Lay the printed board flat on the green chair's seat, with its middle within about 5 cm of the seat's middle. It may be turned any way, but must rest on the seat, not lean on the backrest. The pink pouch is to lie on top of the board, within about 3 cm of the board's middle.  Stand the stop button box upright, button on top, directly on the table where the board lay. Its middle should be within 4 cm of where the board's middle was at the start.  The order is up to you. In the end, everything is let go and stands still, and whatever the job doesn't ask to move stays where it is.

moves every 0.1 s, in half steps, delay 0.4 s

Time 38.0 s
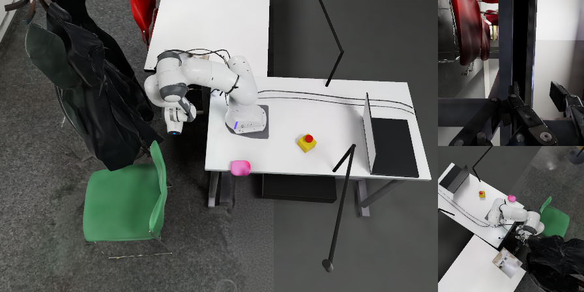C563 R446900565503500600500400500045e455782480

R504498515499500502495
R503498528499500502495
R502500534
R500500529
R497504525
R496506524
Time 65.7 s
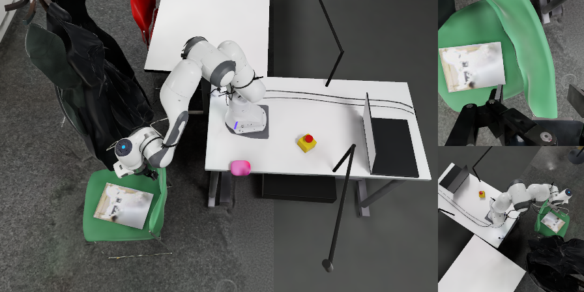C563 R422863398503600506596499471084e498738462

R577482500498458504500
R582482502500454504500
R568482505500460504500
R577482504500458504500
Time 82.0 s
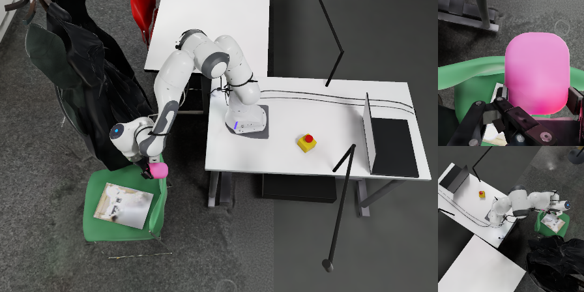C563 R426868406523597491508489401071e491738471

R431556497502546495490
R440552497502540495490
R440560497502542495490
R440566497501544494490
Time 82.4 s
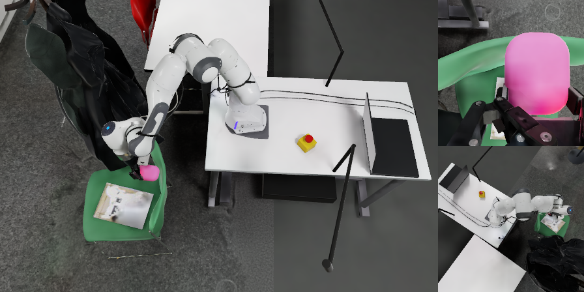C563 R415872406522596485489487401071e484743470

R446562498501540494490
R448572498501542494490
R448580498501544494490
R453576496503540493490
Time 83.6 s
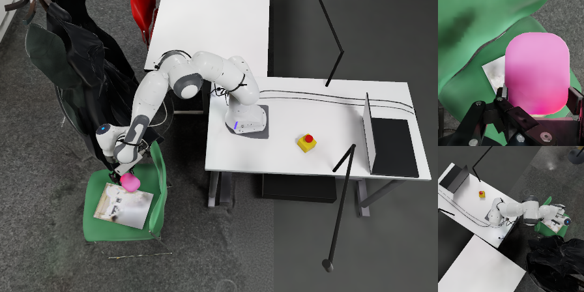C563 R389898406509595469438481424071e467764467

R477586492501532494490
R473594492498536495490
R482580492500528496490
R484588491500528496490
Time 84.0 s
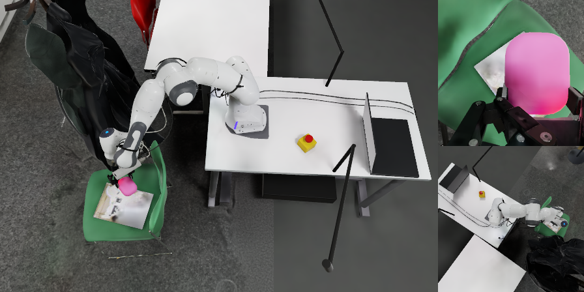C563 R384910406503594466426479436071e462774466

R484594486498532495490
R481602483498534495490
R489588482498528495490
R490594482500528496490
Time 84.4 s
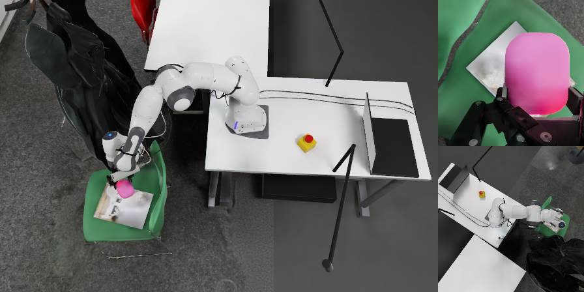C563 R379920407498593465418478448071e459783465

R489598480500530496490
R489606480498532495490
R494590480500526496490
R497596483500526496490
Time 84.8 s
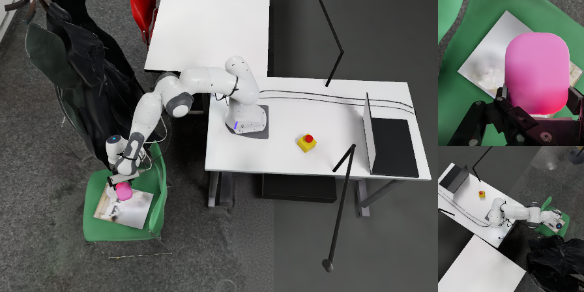C563 R375932408493593464411478460071e457794464

R497600483502526496490
R497606483502526496490
R500594485502522496490
R503590484503520497490
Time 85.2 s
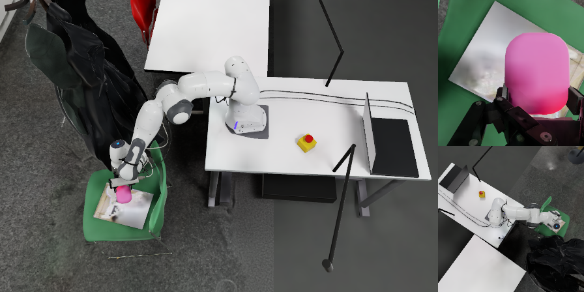C563 R373943407488592464406478473071e457805462

R503578484503518499490
R503570484503516499490
R506560483503512499490
R507554485503510497490
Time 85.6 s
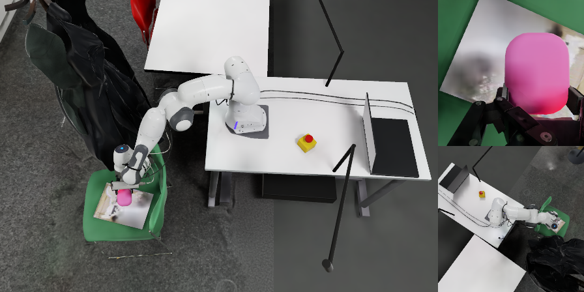C563 R372955407485592465404478485071e458818461

R507546485503508497490
R509542484503506497490
R514538484502506495490
R516538483502504495490
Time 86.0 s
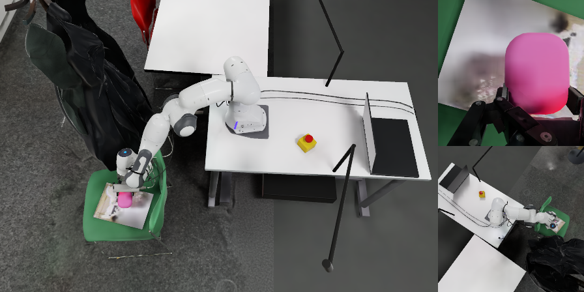C563 R371963407482592466403478492071e461828460

R518538484502504495490
R521534483503502493490
R523528484503500493490
R524524482503498493490
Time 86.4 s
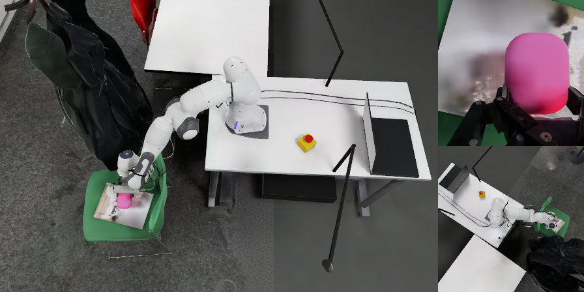C563 R369966408479592466403476496071e464834460

R524520482503498493490
R524518485504498491490
R524518485506498492490
R524516487505498494490
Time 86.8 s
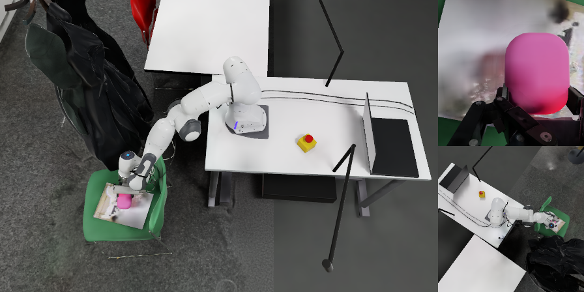C563 R369969408477591466403476499071e465838460

R517512492504498495490
R510508498
R501502503
R496498505
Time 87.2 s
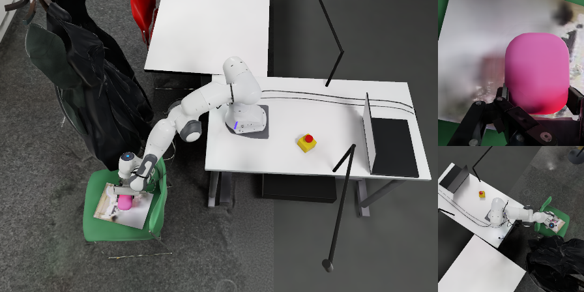C563 R370970406479592467403477498071e466839460

R496498505
hold
hold
hold
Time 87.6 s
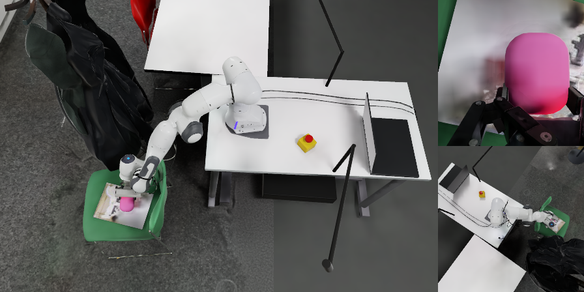C563 R372971405481593468402479497071e467840459

hold
hold
R503500497
R504500495
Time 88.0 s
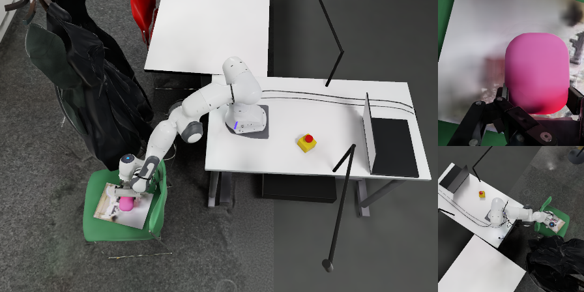C563 R371971406481593469402479497071e467840459

R503500497
hold
hold
hold
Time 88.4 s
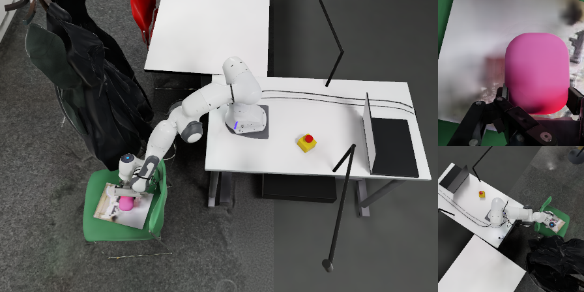C563 R371971406481593468402479497071e467840459

hold
R497496497501500503490
R495494491500500504490
R493490486501500507490
R492492488501500507490
R491492491501500507490
R492492494501502507490
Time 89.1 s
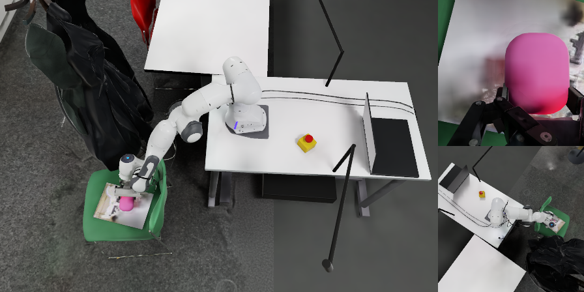C563 R372971405481593468402479497071e467840459

R493494497500502504490
R493496501
R493496501
R495496502
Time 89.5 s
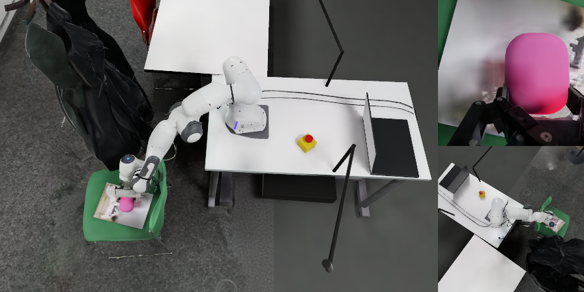C563 R372971404480593468403478496071e467840459

hold
hold
hold
hold
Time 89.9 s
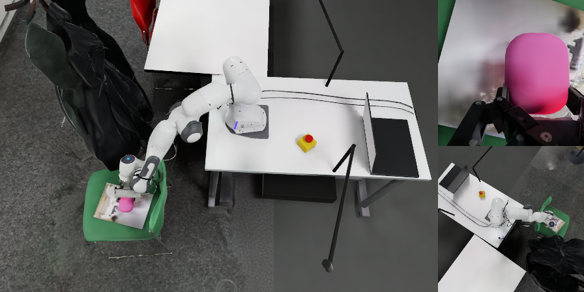C563 R371970404479592468403477496071e467840459

hold
hold
R500498500500500500517
R500498500500500500518
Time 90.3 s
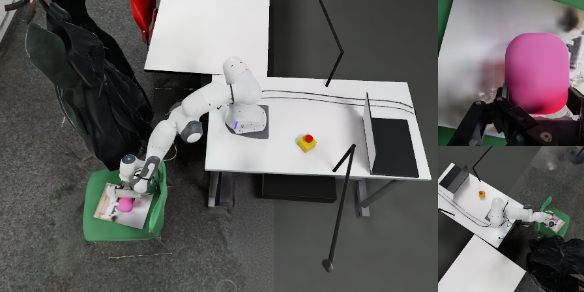C563 R371970404478592468403476497071e467840459

R500498500500500500517
R500498500500500500511
hold
hold
hold
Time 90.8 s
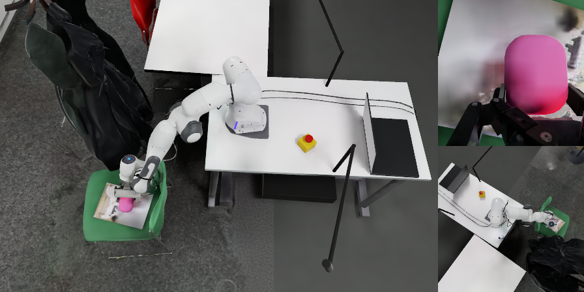C563 R371970404478592468403476497081e467840459

hold
hold
hold
hold
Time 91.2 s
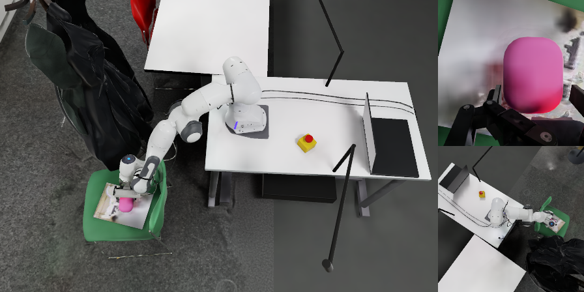C563 R371970404478592468403476497088e467840459

hold
R508464510
R518426524
R527386523502494496500
R537356521504488491500
R561348515508482482500
R591362517514478474500
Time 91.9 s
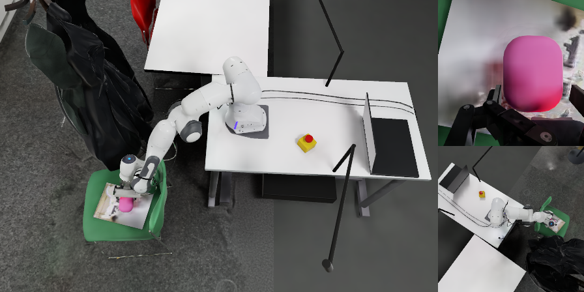C563 R371969404476592468403475498088e465836459

R613378518517476468500
R604376523520476472500
R572354520519476478500
R552336511515478481500
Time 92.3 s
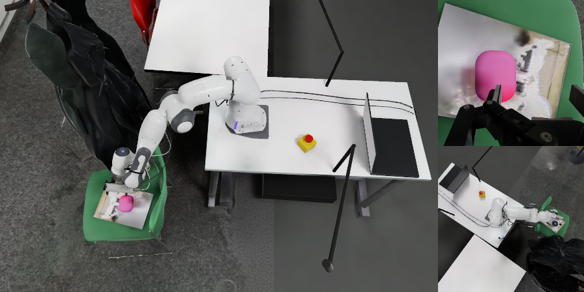C563 R364944402473590466405470496088e459815459

R547328504515478481500
R548330500517478481500
R561338497518476484500
R570344492517476486500
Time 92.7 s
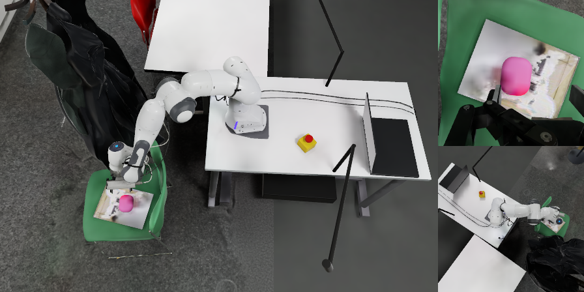C563 R375926401488594469403482483088e461790458

R588356490519474487500
R602366489518472489500
R603392490518474490500
R598414492516478494500
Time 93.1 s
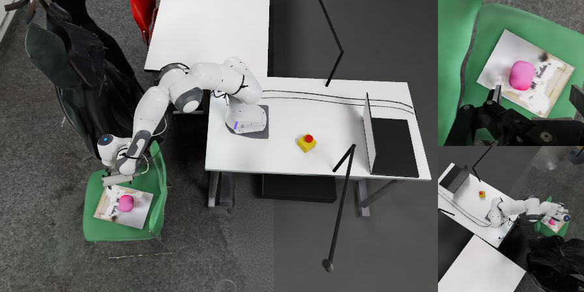C563 R382902400498597474405490470088e468771457

R592432496515480496500
R566452499512486497500
R566458499512486497500
R567462498510486498500
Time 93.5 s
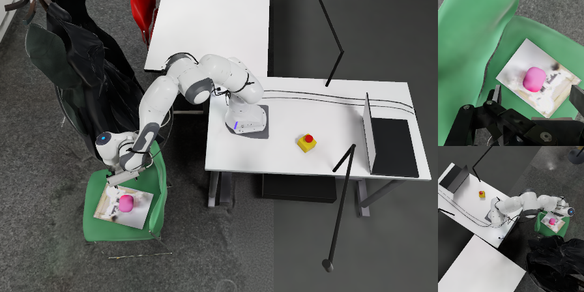C563 R396884396507598482410498456088e478756457

R576462493512484499500
R563464491509486500500
R567466489509486500500
R570468490509486500500
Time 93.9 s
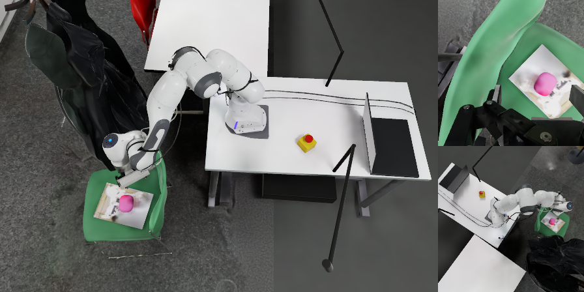C563 R408878396510599488415502448088e485748458

R579470490509484500500
R564472490509488500500
R566472486508488501500
R569474483508486501500
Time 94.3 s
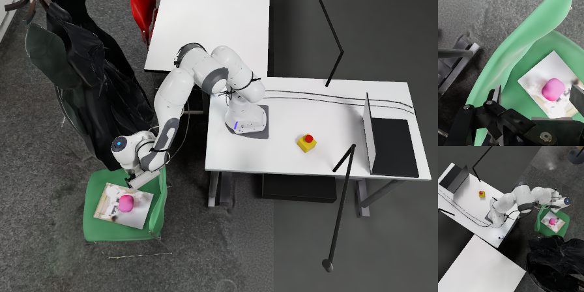C563 R420875395511599493420505441088e491744459

R578474483508486501500
R563476482506488501500
R566474481506488501500
R566472480506488501500
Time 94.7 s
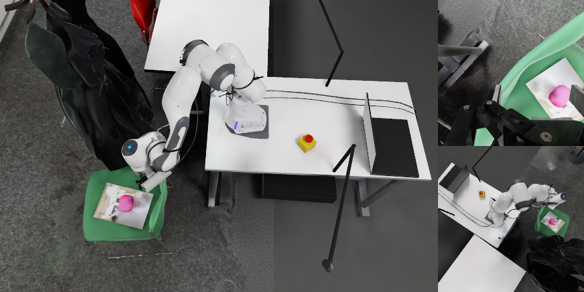C563 R432874394512599498425508435088e497740459

R575472479506486501500
R560474479505488502500
R565472479505488502500
R567472478506486501500
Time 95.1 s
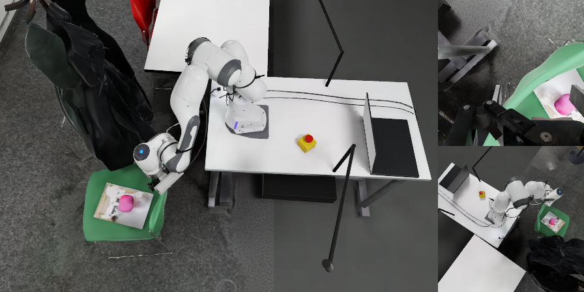C563 R445874394512599503430511429088e502737460

R575472475508486501500
R559472476506488501500
R562472475505488502500
R566472475505488502500
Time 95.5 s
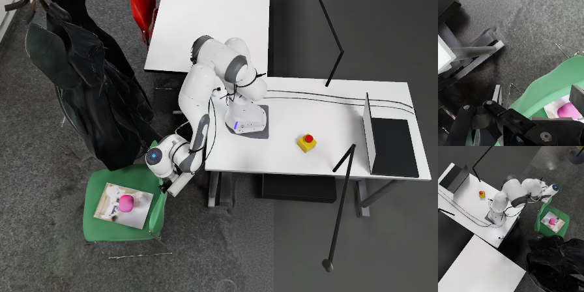C563 R457873393512599507436513424088e507734461

R575472475508486501500
R562472475506488501500
R564472474505488502500
R565472477505486502500
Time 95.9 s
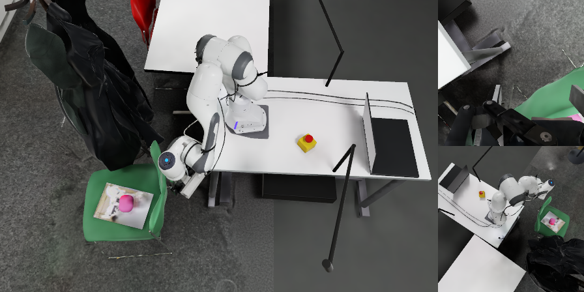C563 R469872392511599511443516420088e512732462

R576472477505486502500
R561472477504488502500
R565470477504488502500
R567470478504486502500
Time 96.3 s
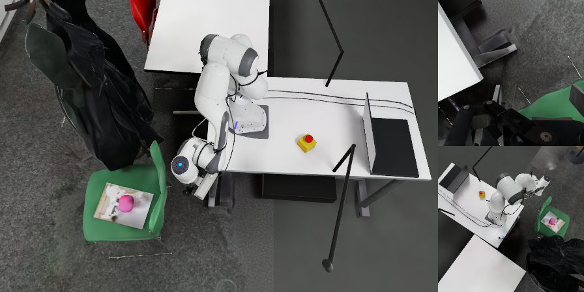C563 R480871391510598515448518416088e515731463

R578470478504484502500
R565472477504486502500
R568472480504486502500
R570472481504486502500
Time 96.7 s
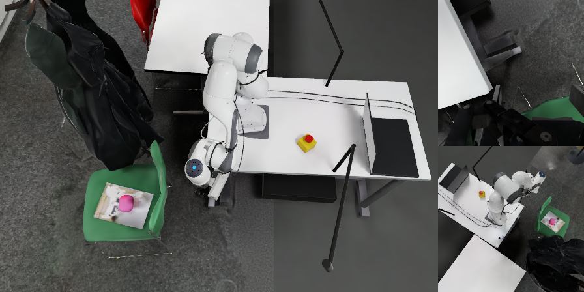C563 R493871391509598519456521413088e520730465

R580472484503484503500
R566472480501486503500
R572472482501484503500
R573470485501484503500
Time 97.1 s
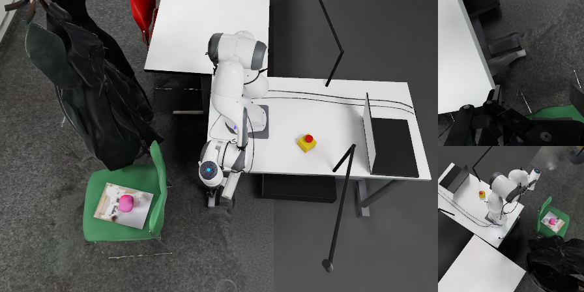C563 R505870392507597522464523410088e523729466

R583470487502482501500
R568472485499486502500
R572472487499484502500
R577472489499484502500
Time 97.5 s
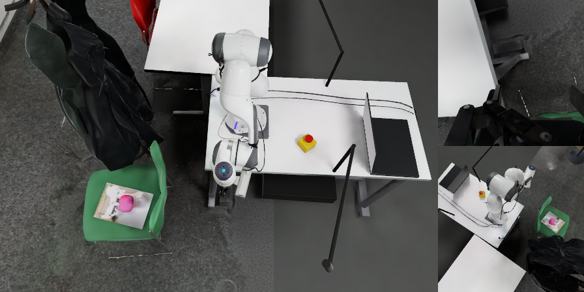C563 R516870393504597524473525407088e527728467

R587470491500482500500
R576470488498486499500
R579470490498484499500
R584470494496484498500
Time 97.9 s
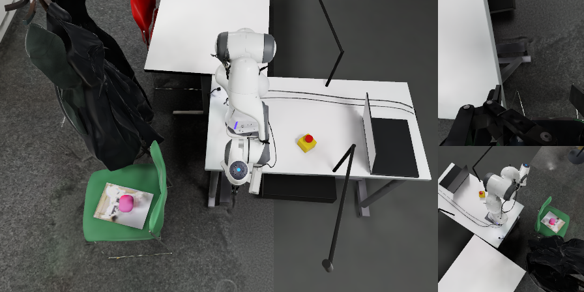C563 R527869396501597526481526405088e530727469

R596472497496482498500
R584472494497486497500
R588470496495486496500
R591470498495484496500
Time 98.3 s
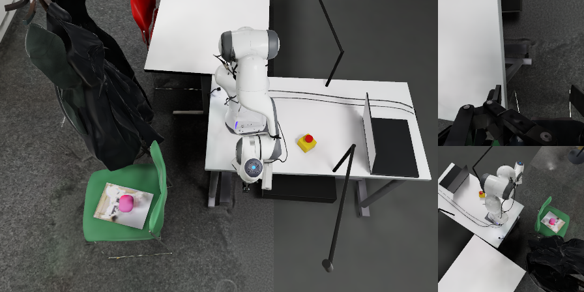C563 R537869399497596527490526404088e533727471

R602472502495482496500
R591472498494486493500
R594472501494486493500
R598472503493486492500
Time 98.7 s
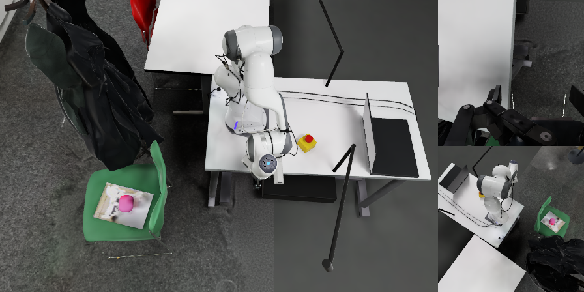C563 R548869403493596527501527404088e537726474

R607472507493482492500
R597474500493486492500
R600474502491486491500
R604474503491486491500
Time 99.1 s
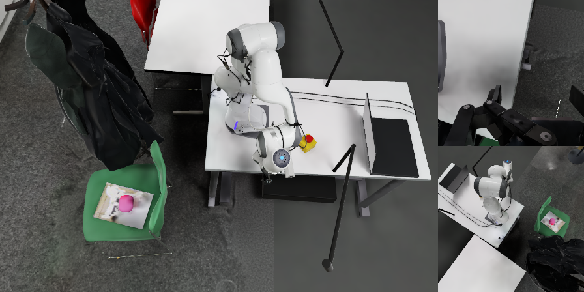C563 R558869409490596526510527404088e540726477

R612476509490484489500
R602476502490488489500
R604476508490488489500
R606474513490486489500
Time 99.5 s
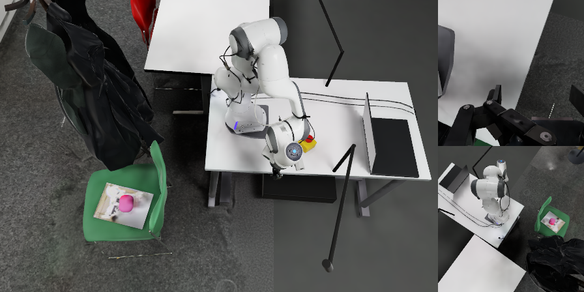C563 R567869414487596525519527406088e542725480

R616474520491484487500
R604474512491488487500
R606474518489490486500
R608474523489490486500
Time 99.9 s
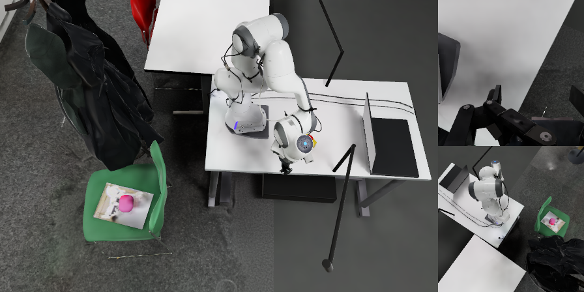C563 R578869420485597521529525407088e544725483

R616476531490488484500
R606474524491490485500
R606474528490492484500
R607474535488492483500
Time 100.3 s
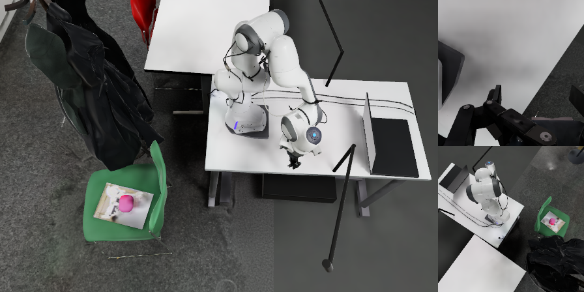C563 R587869426485597518537522410088e546725487

R614476545489490482500
R604474536490492482500
R604472541490492482500
R607472544489494482500e505502542
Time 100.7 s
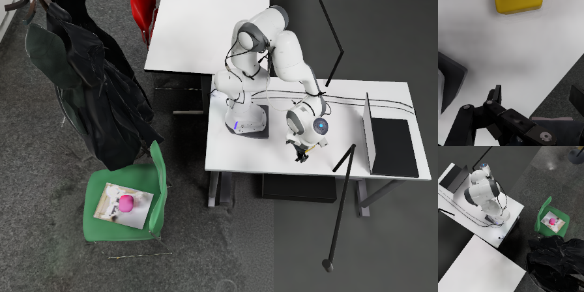C563 R596870433486598514543519412088e547725491

R613474551489494480500e505504542
R605472545490494482500
R600472541490494482500
R596470535492496483500
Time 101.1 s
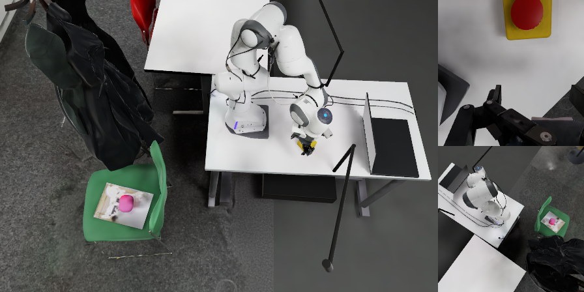C563 R604870441488599509549514414088e548725495

R594470534495496482500
R592470531495498482500
R589470527497498483500
R584470523497498483500
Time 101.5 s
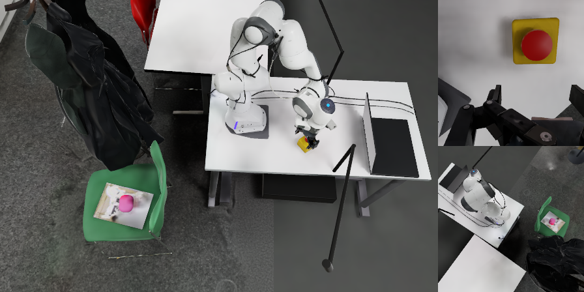C563 R610871449491599505553509416088e549726500

R582470522499500484500
R580468521499500484500
R580468521500500485500
R582468522500500485500
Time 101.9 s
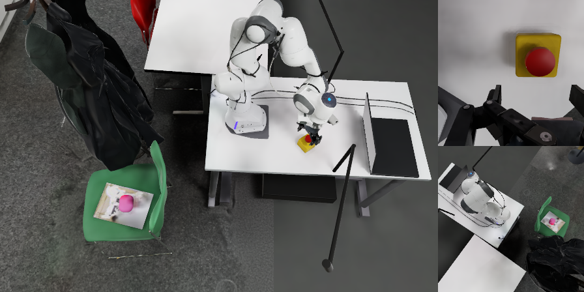C563 R614871453492600502555505417088e549726502

R579468519500500485500
R577468515500500485500
R574468512500502485500
R572468511502502486500
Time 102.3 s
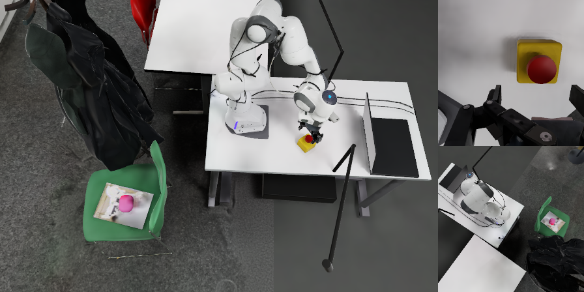C563 R616872455493600500556504417088e549726502

R570468510502502486500
R570468510502502486500
R564470509501500487500
R548476506501500492500
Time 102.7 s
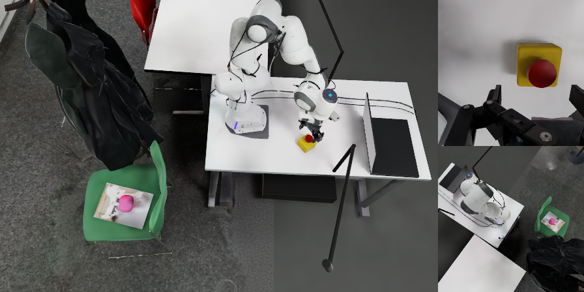C563 R617872456494600500557503418088e549726503

R527486503
R509496500
hold
R495504502
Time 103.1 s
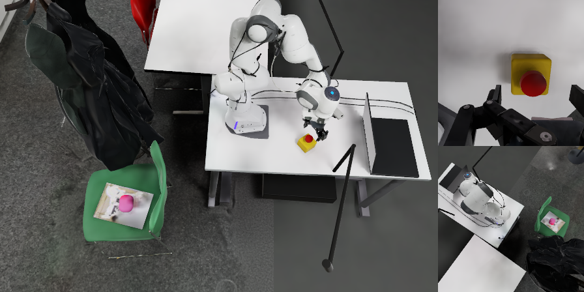C563 R623869457499600499557500418088e549726503

R493504501
R493504501
R493504501
R496504500
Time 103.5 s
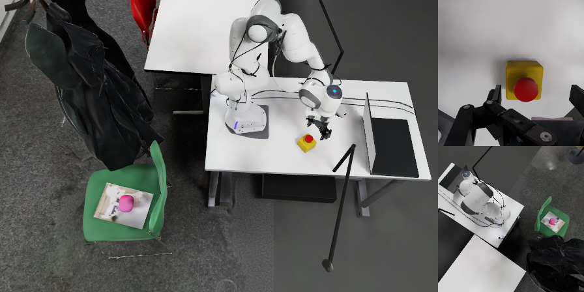C563 R626867457501600499556499417088e549726503

R496502498
R497500497
R497500497
hold
hold
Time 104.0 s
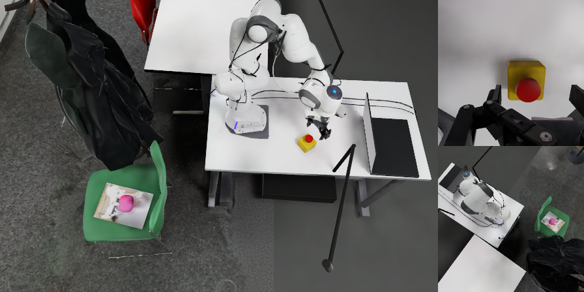C563 R626868458500600500556500417088e549726502

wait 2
R485520489
R467540481
R467560481
R476574485
R493560497
R508558510503498493500
R518552515504500491500
R521550516504500491500
